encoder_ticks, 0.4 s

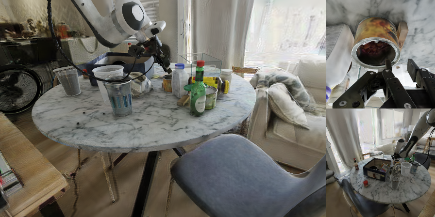R joints -14 36 -4 -109 -38 173 50, 705 -202 87, 42 -25 -87, 51 86 -1, 32. Camera 94 -646 275, 70 55 -46, 60 -80 -4
1887,2460,2000,811,1617,4014,2612,32

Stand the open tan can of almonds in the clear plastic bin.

1916,2495,1962,822,1607,4055,2643,32
